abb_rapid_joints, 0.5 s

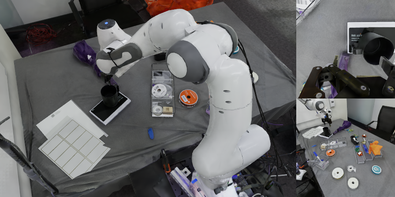R joints 1 27 19 -110 -12 136 1, 597 200 166, 1 0 -100, -42 91 0, 88. Camera -154 346 1123, 51 -22 -83, -39 -92 0
MoveAbsJ [0.6,27.3,19.0,-109.8,-12.3,135.9,0.6], vmax, fine, tool0;
g_MoveTo 88.1;

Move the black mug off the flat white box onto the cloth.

MoveAbsJ [1.5,35.4,18.2,-107.3,-15.7,140.4,-0.8], vmax, fine, tool0;
